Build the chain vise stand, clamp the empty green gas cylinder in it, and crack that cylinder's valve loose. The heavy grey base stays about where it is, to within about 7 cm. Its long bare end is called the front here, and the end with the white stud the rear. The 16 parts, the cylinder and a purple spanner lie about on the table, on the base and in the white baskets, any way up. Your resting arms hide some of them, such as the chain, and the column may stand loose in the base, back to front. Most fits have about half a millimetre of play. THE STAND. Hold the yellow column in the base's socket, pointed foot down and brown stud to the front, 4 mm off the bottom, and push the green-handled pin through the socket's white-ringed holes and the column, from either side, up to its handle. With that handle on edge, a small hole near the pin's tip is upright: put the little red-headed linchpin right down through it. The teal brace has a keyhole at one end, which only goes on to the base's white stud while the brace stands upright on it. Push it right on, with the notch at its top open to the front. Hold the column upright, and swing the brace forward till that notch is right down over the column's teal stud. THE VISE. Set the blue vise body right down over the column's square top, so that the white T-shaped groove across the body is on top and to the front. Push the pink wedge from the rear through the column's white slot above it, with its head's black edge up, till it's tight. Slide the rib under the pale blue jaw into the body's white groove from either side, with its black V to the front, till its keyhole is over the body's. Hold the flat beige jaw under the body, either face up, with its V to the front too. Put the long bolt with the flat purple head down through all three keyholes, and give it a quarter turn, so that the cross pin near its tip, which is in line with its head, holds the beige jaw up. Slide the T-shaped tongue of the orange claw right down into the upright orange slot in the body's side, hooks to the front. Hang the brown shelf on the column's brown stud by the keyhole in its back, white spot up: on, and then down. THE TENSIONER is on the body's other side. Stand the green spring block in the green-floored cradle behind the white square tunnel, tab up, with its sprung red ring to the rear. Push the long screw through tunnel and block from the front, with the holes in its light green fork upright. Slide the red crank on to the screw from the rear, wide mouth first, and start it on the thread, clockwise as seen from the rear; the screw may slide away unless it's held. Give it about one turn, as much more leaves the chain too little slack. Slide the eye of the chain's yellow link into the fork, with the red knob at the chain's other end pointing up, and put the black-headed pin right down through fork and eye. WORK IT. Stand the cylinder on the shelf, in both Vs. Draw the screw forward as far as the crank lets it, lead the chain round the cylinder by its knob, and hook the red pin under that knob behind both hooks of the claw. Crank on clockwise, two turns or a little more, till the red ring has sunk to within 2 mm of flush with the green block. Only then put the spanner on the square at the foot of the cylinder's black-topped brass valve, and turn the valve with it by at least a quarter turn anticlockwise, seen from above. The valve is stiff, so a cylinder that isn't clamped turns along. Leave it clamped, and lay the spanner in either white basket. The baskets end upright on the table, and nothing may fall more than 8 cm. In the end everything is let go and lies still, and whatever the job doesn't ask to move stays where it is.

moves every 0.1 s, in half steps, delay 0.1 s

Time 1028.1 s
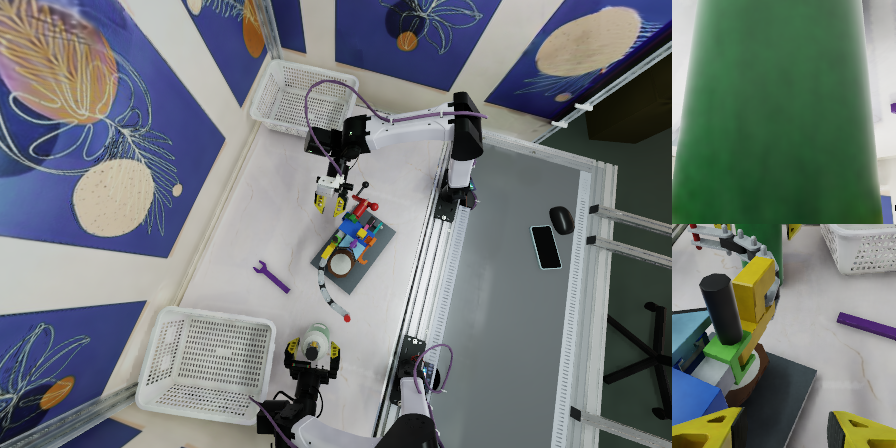C576 R492664294480538410403502523031 L484691208508567574400502509093

L497452469495488519500
L499448471494488521500
L501450472493488519500
L500454474493490519500
L499454471493488519500
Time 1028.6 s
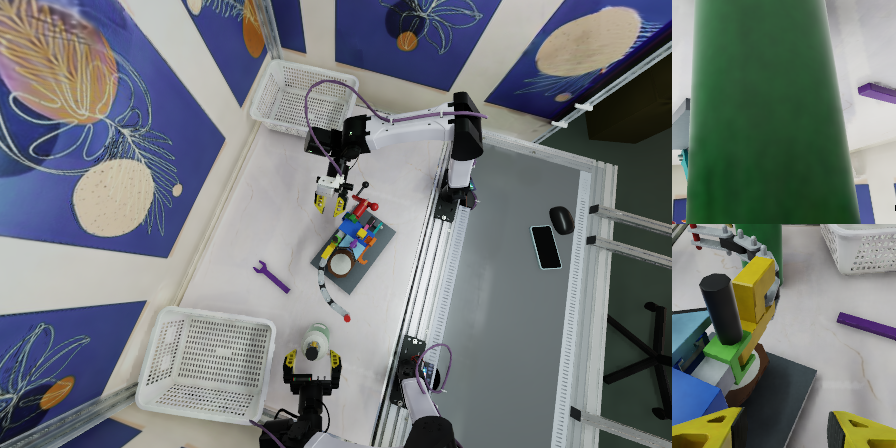C576 R492664294480538410403502523031 L483684202495568573400492501093

L501454472491490519500
L501454470489490518500
L503454472481496519500
L505454472475500518500
L505454470465504519500
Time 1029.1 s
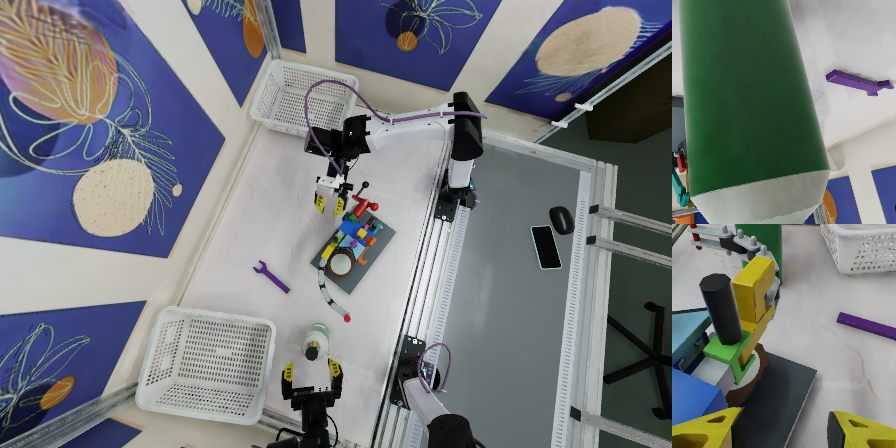C576 R492664294480538410403502523031 L482677198484569570402481496093

L505450466456508519500
L504448464448512520500
L506446462442514521500
L506446464440516521500
L506444462438516522500
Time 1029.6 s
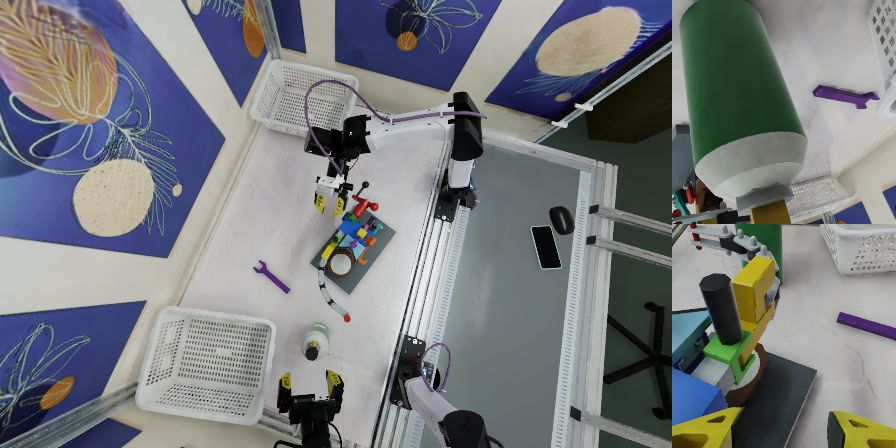C576 R492664294480538410403502523031 L482670193478581555404471505093

L504442462438516522500
L500438462435516524500
L500434464435516524470
L498428465435516526470
L501426470435518526484
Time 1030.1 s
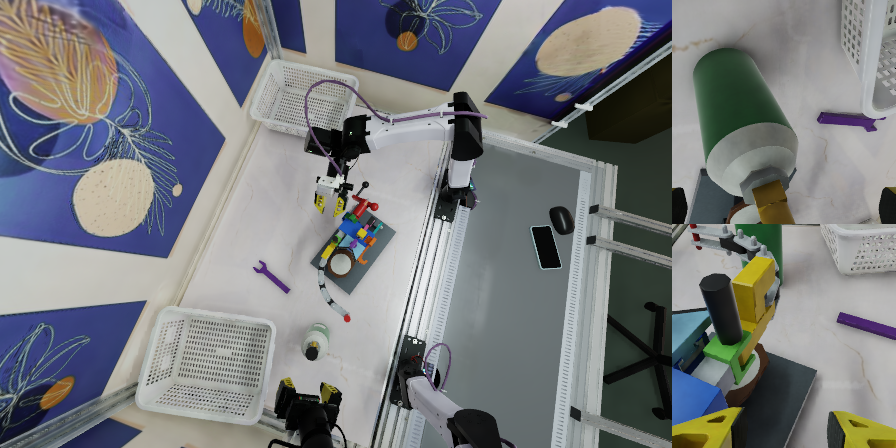C576 R492664294480538410403502523031 L481661191474591532410465526071

L502422474435518526500
L509424483437522524500
L514426488438524522500
L521436495440528519500
L526442500443530515500
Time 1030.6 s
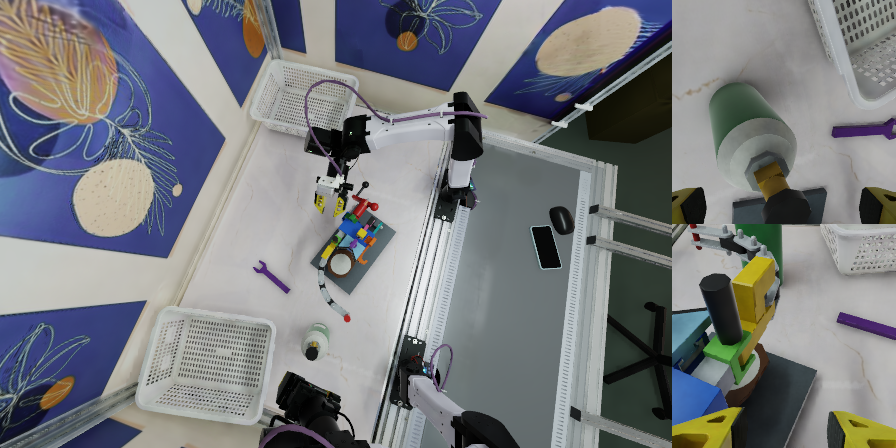C576 R492664294480538410403502523031 L482651194468594510420468551063

L528456505445532513500
L527464508447532514500
L523480510447534514500
L516486511449532514500
L507488495459522514500
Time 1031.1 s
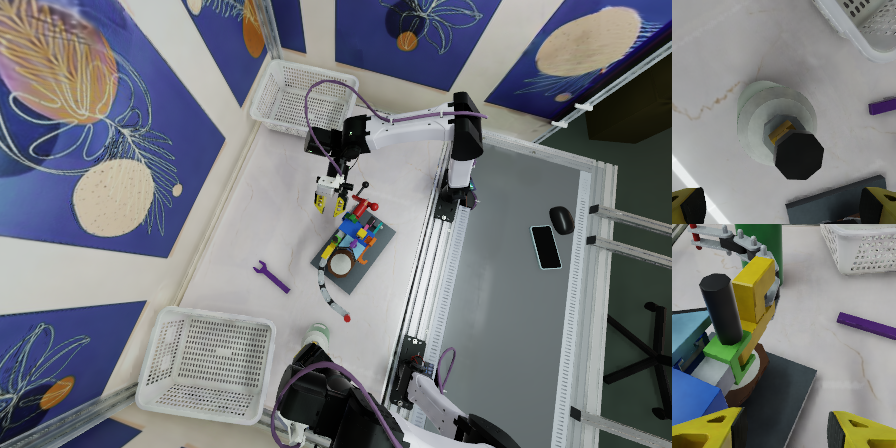C576 R492664294480538410403502523031 L487649203467594495438482576063

L500496490463516514500
L494500489467514515500
L491502492469514517500
L488496498473512518500
L481486491478508521500
